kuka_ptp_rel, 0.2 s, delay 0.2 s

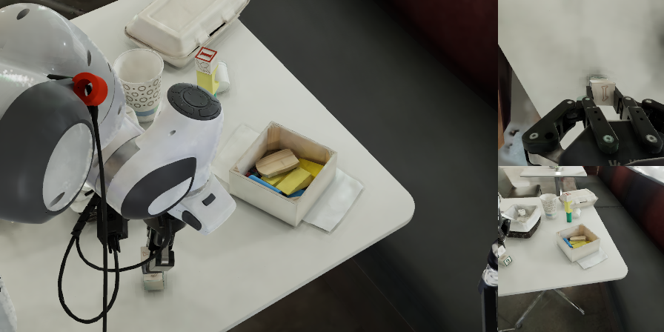R joints -9 0 -21 -157 21 149 40, 324 -162 78, 0 22 -97, 100 0 0, 30. Camera -386 -210 1163, 62 -8 -78, -13 -99 0

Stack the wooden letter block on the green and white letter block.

PTP_REL {A1 -0.04, A2 -0.02, A3 -0.04, A4 -0.01, A5 -0.06, A6 -0.03, A7 -0.02}
GRIP(0.5)
